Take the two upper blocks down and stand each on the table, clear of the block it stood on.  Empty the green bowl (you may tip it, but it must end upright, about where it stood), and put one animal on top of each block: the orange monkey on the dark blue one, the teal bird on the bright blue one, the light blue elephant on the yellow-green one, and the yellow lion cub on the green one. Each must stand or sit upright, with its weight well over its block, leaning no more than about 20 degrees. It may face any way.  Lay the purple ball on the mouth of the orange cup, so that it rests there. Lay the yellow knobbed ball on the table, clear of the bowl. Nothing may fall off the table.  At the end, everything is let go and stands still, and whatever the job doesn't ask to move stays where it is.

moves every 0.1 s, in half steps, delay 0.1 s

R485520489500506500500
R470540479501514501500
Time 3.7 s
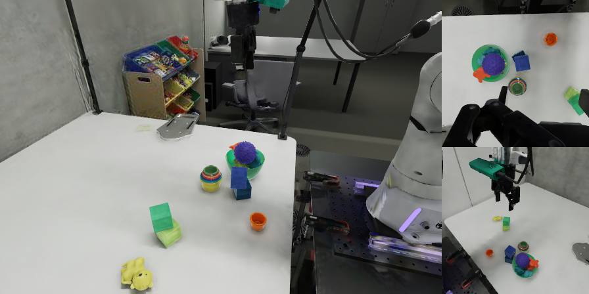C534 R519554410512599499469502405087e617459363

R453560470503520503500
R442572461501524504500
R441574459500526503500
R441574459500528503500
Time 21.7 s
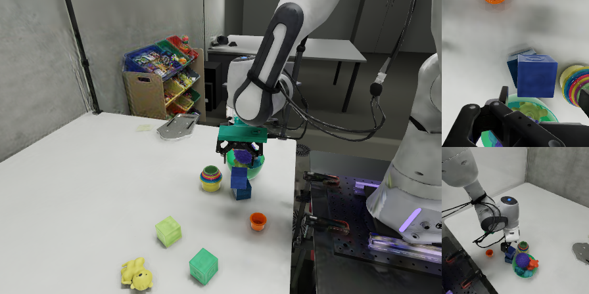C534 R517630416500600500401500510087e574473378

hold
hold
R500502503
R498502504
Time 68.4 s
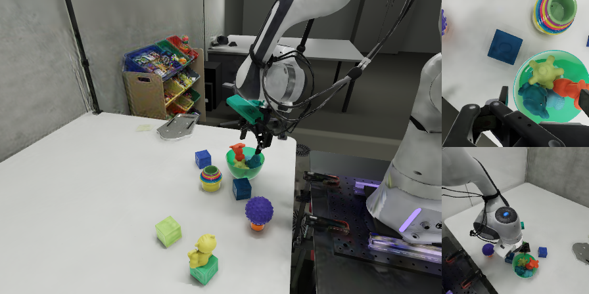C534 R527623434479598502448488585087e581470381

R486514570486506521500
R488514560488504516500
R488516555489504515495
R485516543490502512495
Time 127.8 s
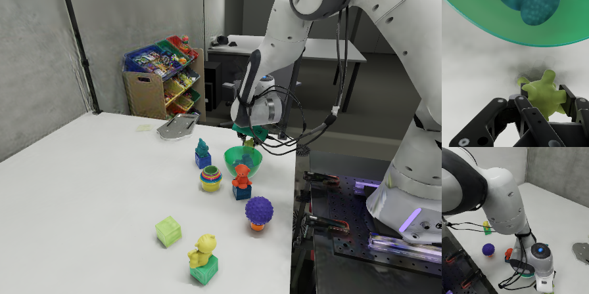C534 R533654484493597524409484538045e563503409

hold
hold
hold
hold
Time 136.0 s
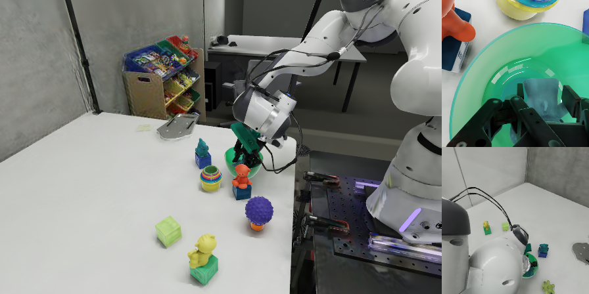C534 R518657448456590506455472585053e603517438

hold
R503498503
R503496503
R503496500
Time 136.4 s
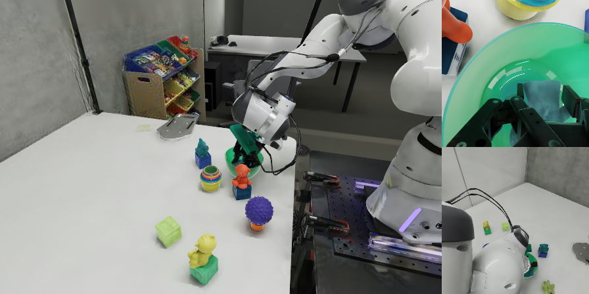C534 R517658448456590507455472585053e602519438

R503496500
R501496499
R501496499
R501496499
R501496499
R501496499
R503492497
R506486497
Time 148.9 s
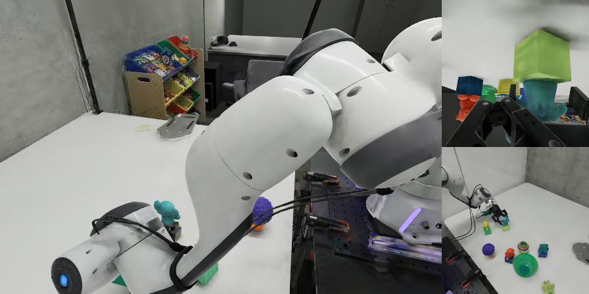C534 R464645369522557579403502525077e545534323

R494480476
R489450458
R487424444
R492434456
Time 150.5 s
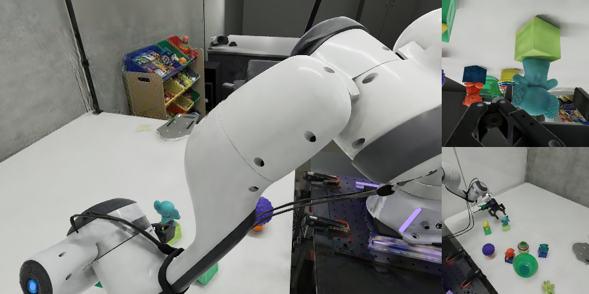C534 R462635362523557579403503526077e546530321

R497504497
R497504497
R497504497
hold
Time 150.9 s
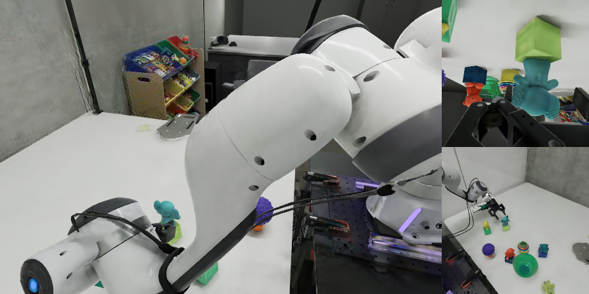C534 R462635362522557579403503525077e546530321

hold
hold
hold
hold
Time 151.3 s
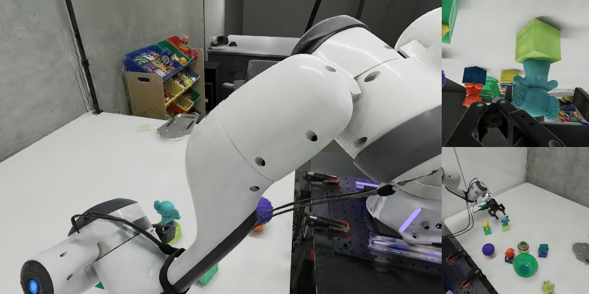C534 R462635362522557579403503525077e546530321

hold
hold
hold
hold
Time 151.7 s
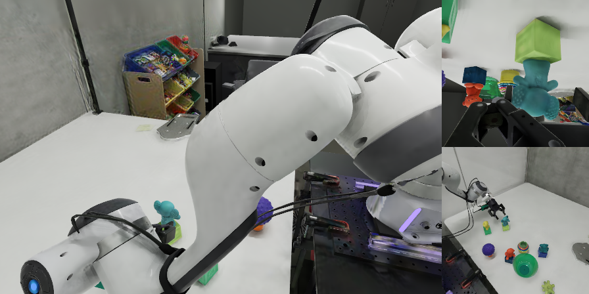C534 R462635362522557579403503525077e546530321

hold
hold
hold
hold
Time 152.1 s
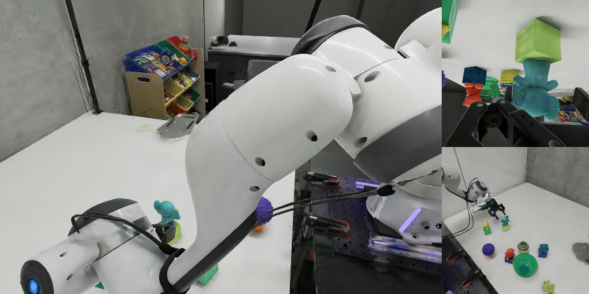C534 R462635362522557579403503525077e546530321

done
